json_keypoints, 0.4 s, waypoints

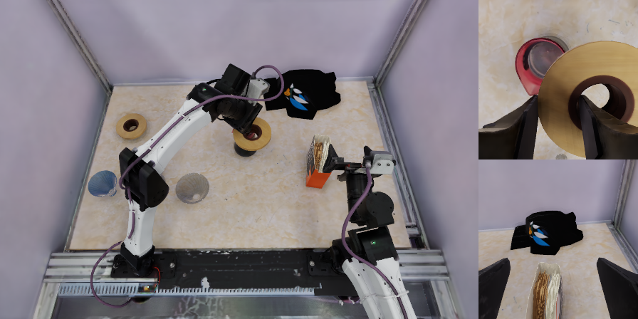R 243 -298 284, 98 -5 19, -4 -100 -7, 91. L 394 -19 200, 41 -42 -81, -72 -70 -1, 40. Camera -157 -31 955, 49 3 -87, 0 -100 -4
{"right": {"points": [125.8, -291.8, 261.9, 245.6, -242.4, 288.2, 241.3, -353.4, 280.4]}, "left": {"points": [344.3, 31.1, 296.7, 372.3, -39.8, 199.3, 415.3, 2.0, 199.7]}}

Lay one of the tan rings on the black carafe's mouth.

{"right": {"points": [125.8, -291.7, 261.8, 245.6, -242.4, 288.3, 241.3, -353.4, 280.4]}, "left": {"points": [382.8, 44.9, 300.4, 428.1, -6.6, 201.4, 441.0, 8.7, 201.4]}}
